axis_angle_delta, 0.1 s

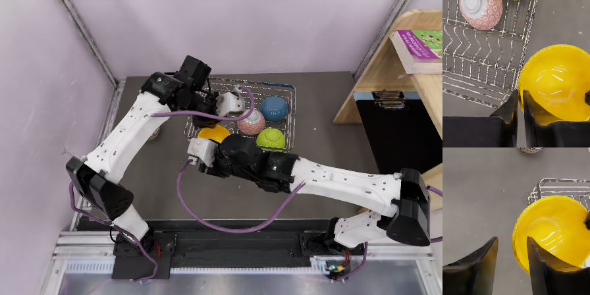R 210 80 222, 45 74 -49, 88 -29 37, 36. L 314 64 252, 21 -54 -82, -98 -6 -21, 4. Camera -110 20 854, 49 3 -87, 0 -100 -4

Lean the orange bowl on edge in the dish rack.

right position: 0.5 -0.2 -0.7; rotation: 0.04 0.85 -0.52 1.3; gripper: 3.5
left gripper: 0.0
